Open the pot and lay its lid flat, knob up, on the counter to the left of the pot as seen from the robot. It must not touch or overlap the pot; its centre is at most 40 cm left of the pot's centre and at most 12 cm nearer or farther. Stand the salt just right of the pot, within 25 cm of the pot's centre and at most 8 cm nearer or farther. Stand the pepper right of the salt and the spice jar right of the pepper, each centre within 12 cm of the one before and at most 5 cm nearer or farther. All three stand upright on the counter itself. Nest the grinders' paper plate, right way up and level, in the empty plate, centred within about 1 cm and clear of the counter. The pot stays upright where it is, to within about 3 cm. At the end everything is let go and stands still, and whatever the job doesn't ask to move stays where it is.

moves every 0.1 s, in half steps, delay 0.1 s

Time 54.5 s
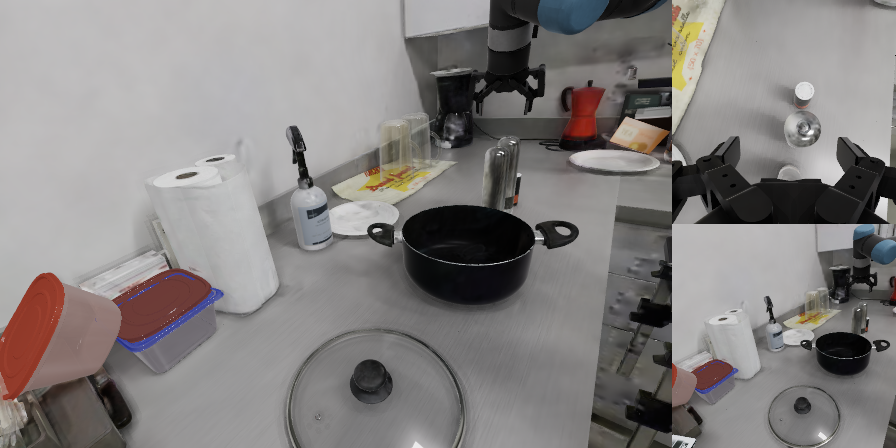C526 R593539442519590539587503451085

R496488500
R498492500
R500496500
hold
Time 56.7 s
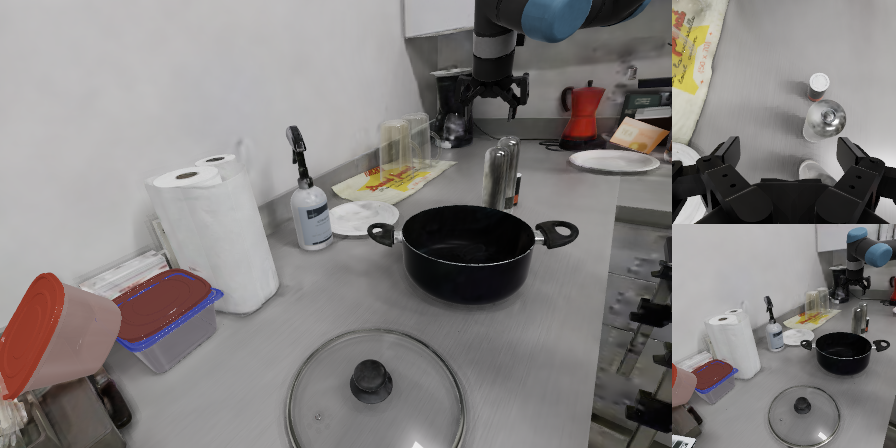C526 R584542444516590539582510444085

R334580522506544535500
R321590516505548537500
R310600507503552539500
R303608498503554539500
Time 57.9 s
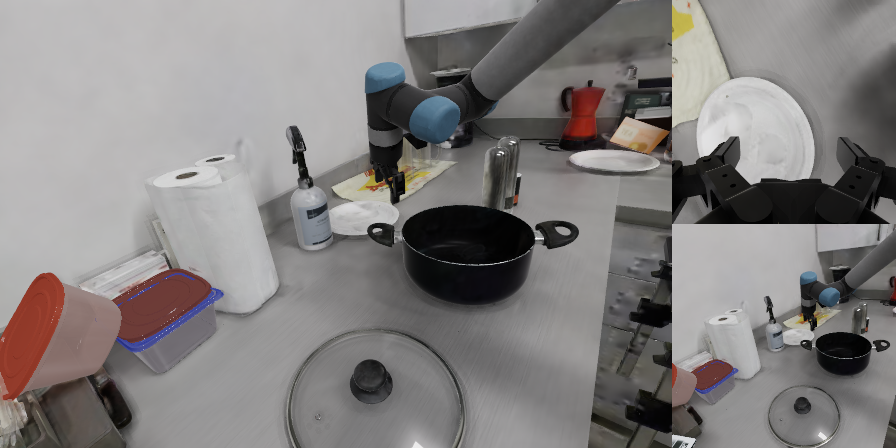C526 R521580441501593536526534410085

R400572459496528518500
R427552469496522514500
R450532478499514510500
R469518486499508506500
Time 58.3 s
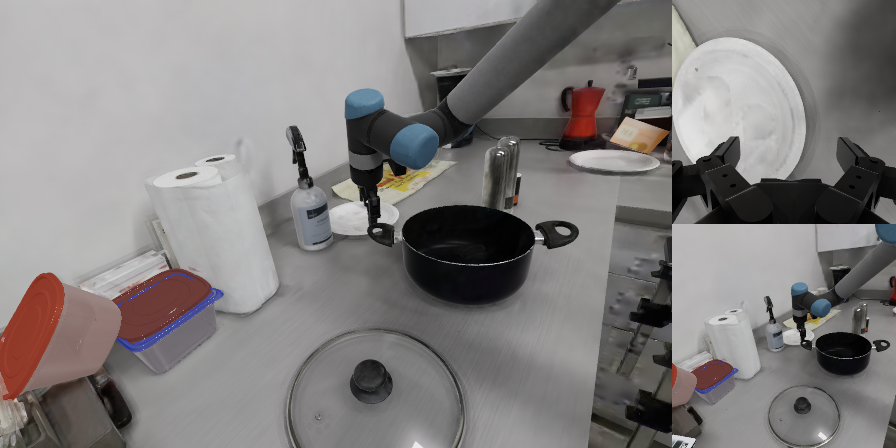C526 R509589436498594534512534407085

R481508492
R488502497
R490500497
R492500499
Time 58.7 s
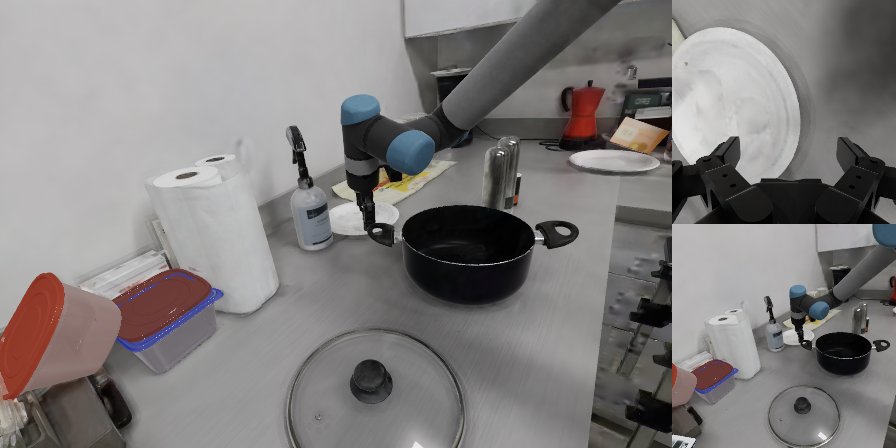C526 R507591435497594534510534406085

R494498499
R496500500
hold
hold
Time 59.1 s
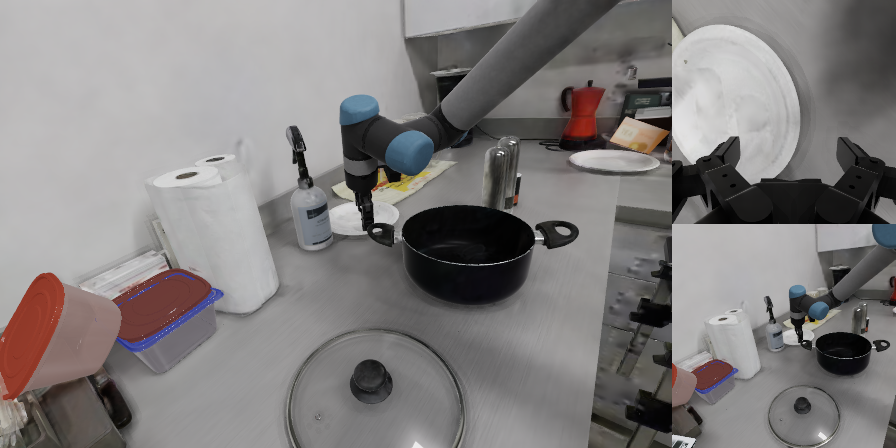C526 R506590435497594534509534406085

hold
hold
R504512500500500500485
R506522503500500500485
R508528503500500500485
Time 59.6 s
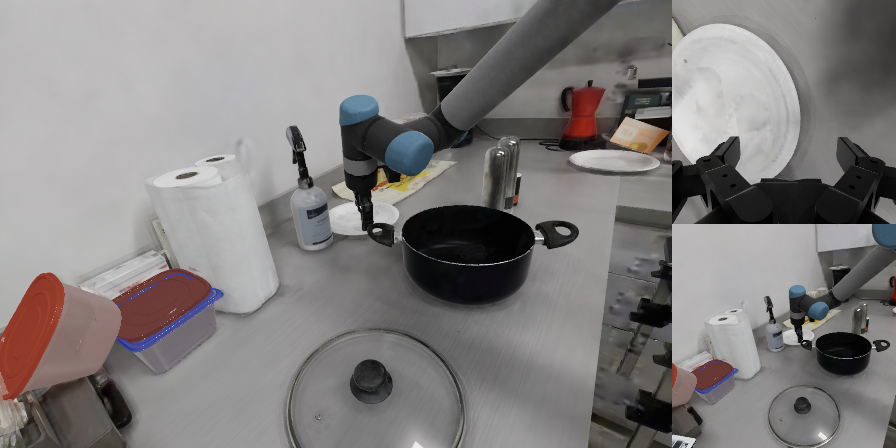C526 R506591435496594534509534407085

R509536507
R509540509500500500484
R509538511500500498485
R508540515500500498470
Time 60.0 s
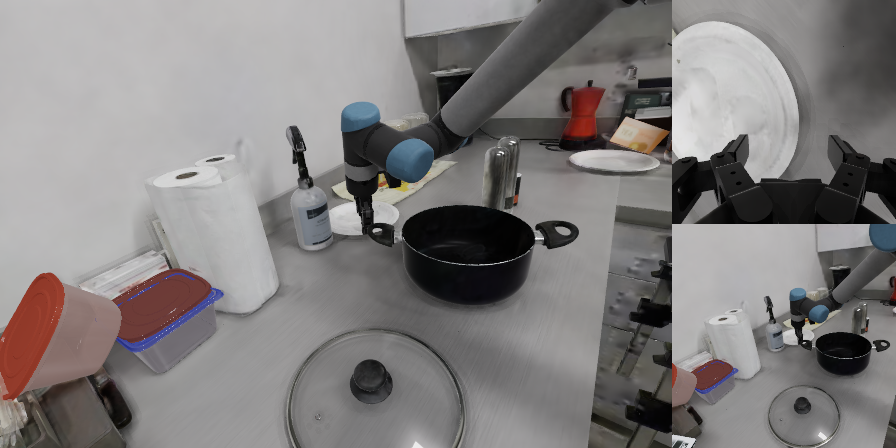C526 R506594436496594534509535407070

R507540521498500498471
R505534523500500498484
R505532525500498500485
R503530525
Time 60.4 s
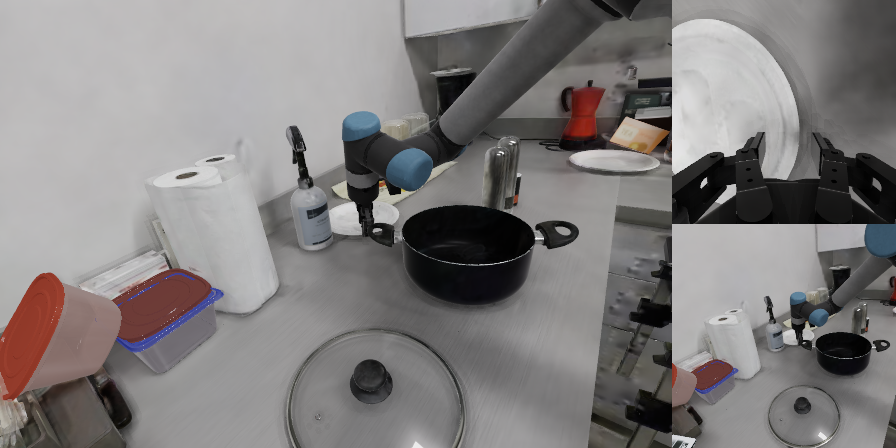C526 R507599437497594534508534406041

R503524523
R504520519
R504514515
R503510510
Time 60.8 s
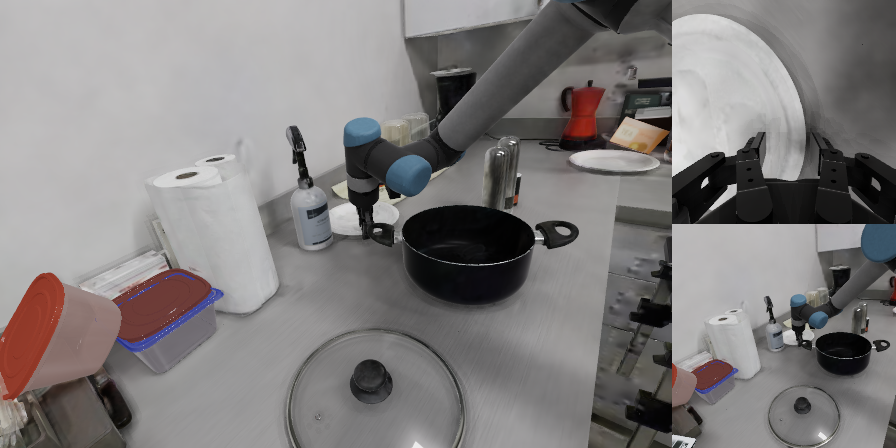C526 R507602440496594534508534406040

R503506508
R503504506
R503502506
R503500504
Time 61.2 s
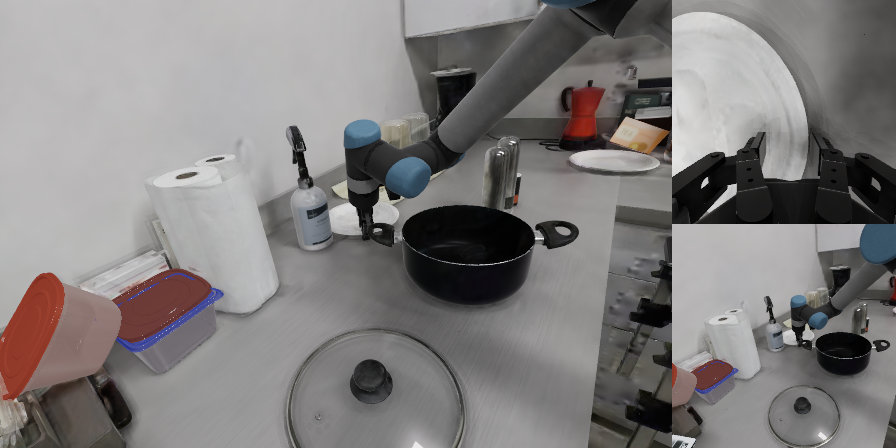C526 R507603440496594534509534406040

R503500504500500498460
R504502502500500498460
R502502502500500498460
hold
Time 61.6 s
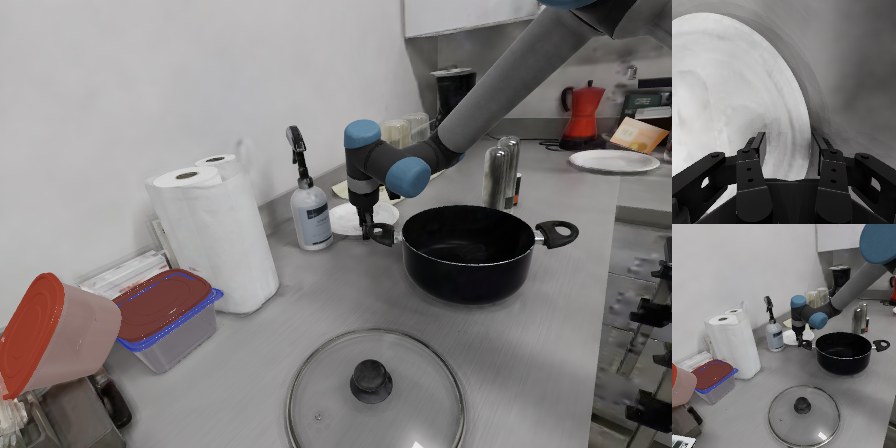C526 R507603441496594534509535407040

R502474500506500501475
R502448500512500501479
R502406500522500503479
R502370500532500504480
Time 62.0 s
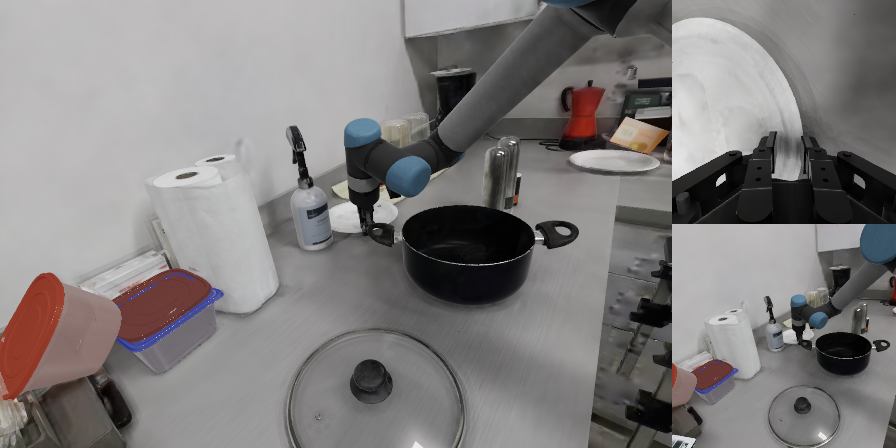C526 R507601441497593536509536407020

R517348506538504503481
R535336512540508503483
R566344524538516501485
R591354533534522500488
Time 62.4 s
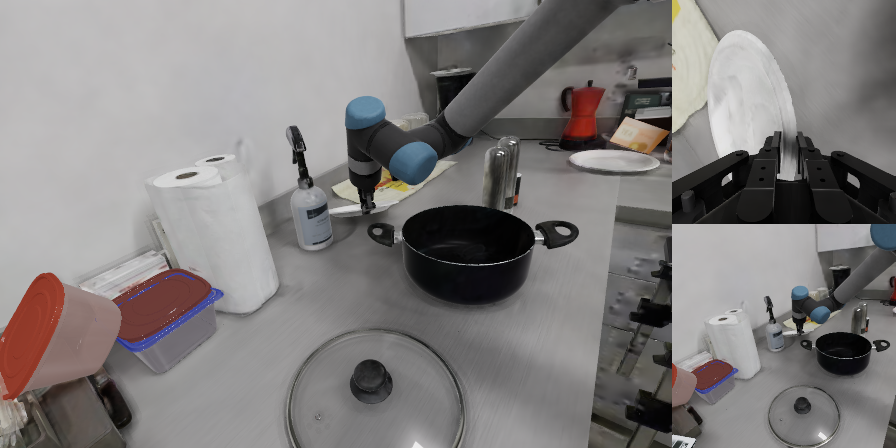C526 R510585443497587549507549413012

R612366542530526500490
R625374548528530499491
R633380551528532499493
R602410537522526501494
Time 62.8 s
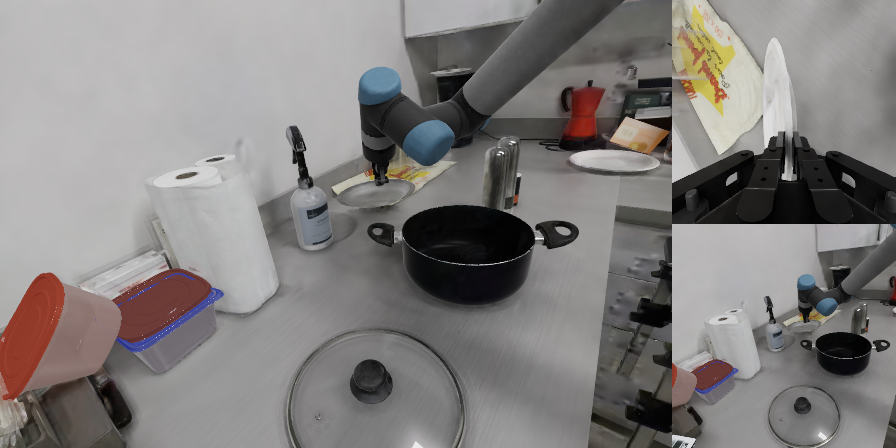C526 R522569448502580560500560420006

R606410539522526501500
R608410540522526501500
R617402545524528501500
R614404542522528501496
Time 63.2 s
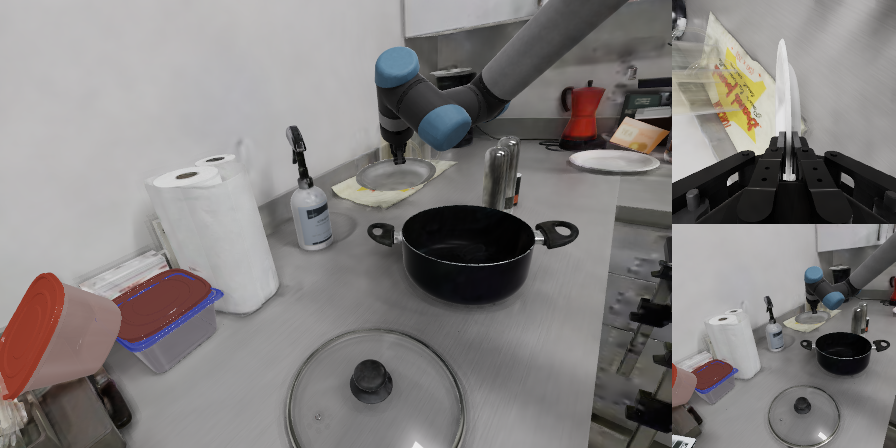C526 R535559453510574567493567426005

R606410539520526502496
R577432528516520502496
R550454516510514503496
R527470507508508503496
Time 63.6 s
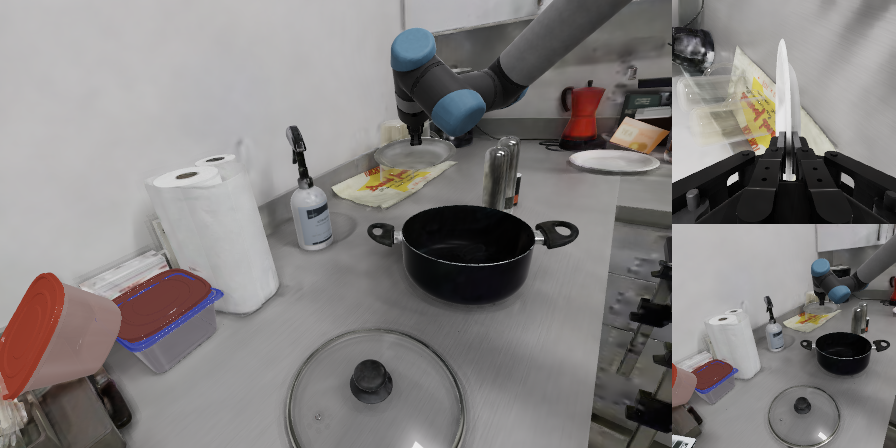C526 R547549458517569571486573433005

R514482502504506502496
R506486499
R502490498
R502492498
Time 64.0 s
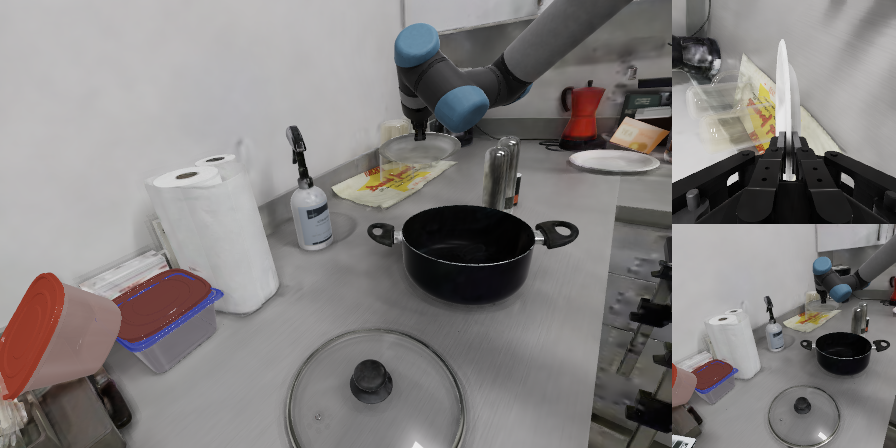C526 R550547459519567572484574435005

R500494498
hold
hold
hold
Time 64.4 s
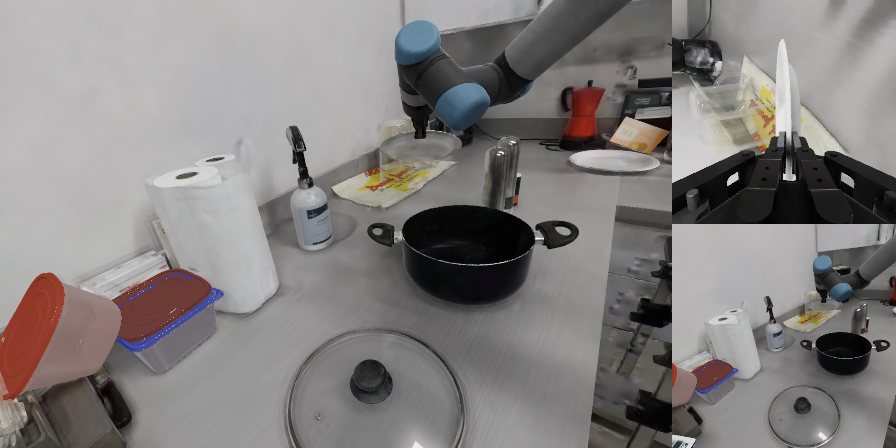C526 R550546459519567572483574435005

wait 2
R509506511500502500496
R535514543500514500496
R579526591498532498496
R637542644499554496496
R700558690501574494496
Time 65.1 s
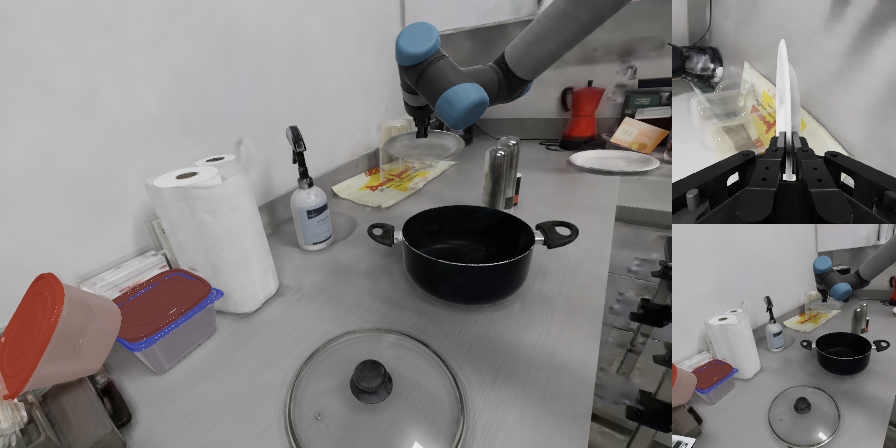C526 R554547463523567571479574436005

R673550661500564496496
R724562679503576492496
R673548630503556494496
R733560650503572490496
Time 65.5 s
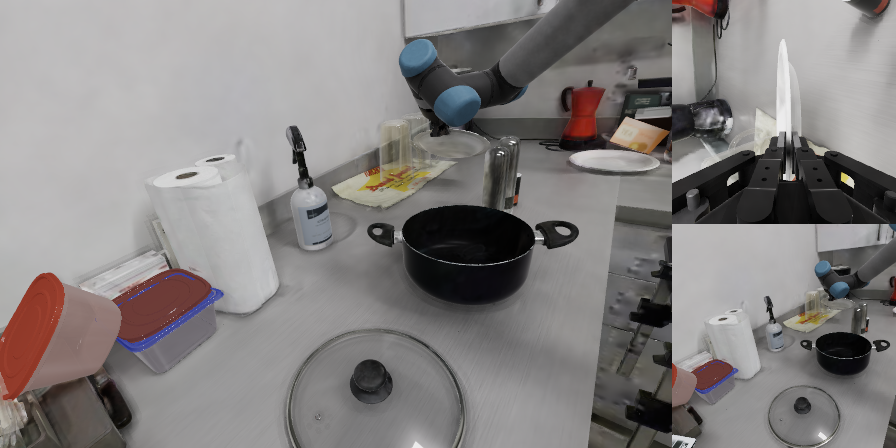C526 R576553484543566561464575444005

R684548612503554492496
R752562630505572489496
R698550597505556491496
R767562608508570487496
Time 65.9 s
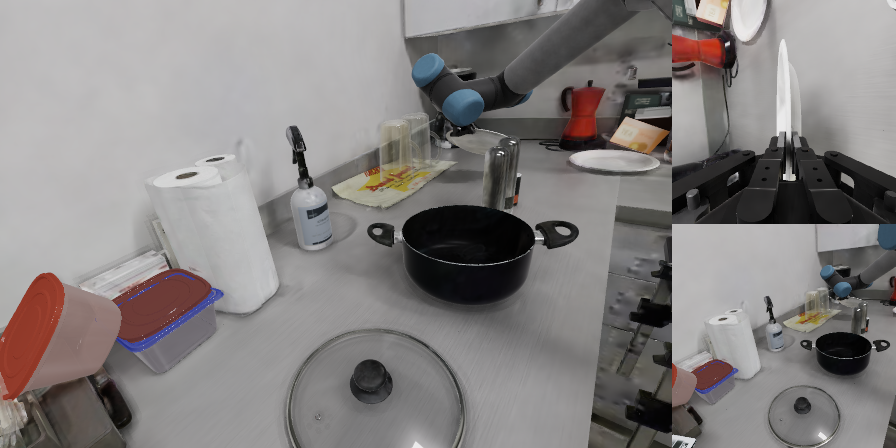C526 R601558500560564549453577457005

R710550579505554489496
R774562580508568483496
R713550557506552487496
R769560554508562481496
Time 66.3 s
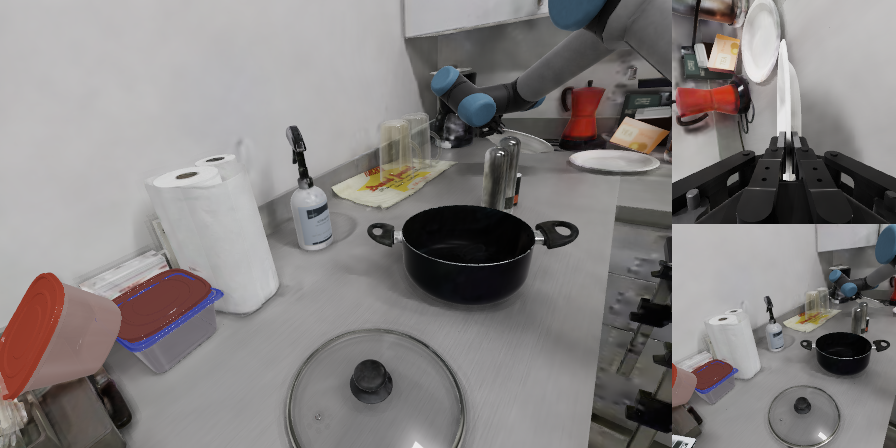C526 R629564511574559533448581472005

R707546536506548487496
R752554529506556481496
R776558518509560479496
R725550510506548483496
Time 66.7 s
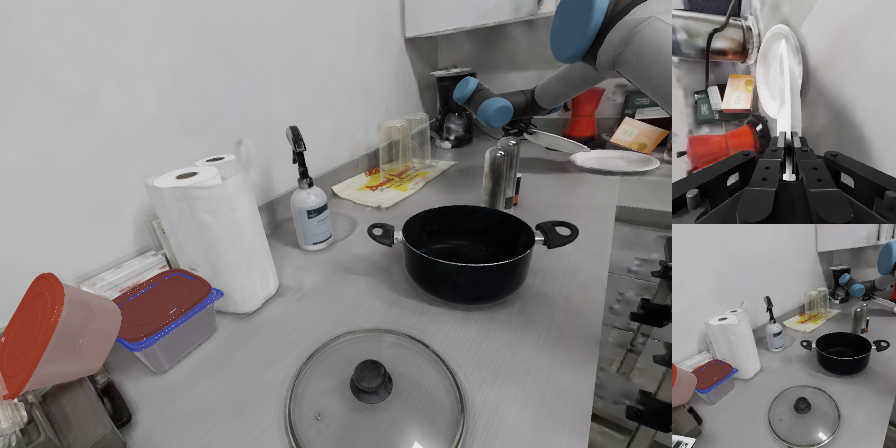C526 R657570516583553516449585486005

R726550500506546481496
R701544491504540482496
R663538488504532484496
R616528490503522488496
